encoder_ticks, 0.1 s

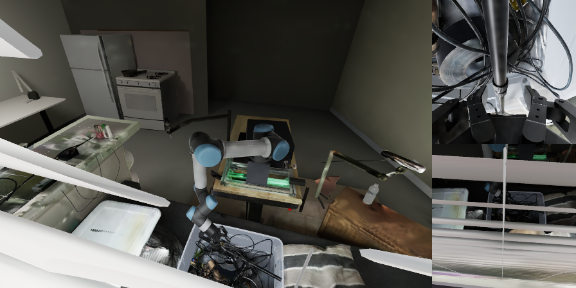R joints -236 -9 100 -138 -55 44, 427 -137 -184, 17 78 -60, -93 33 17, 52. Camera 1152 -27 990, -82 -20 -53, -23 97 0
-638,1944,3186,479,1426,2549,52

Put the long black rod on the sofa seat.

-633,1952,3182,474,1430,2553,52
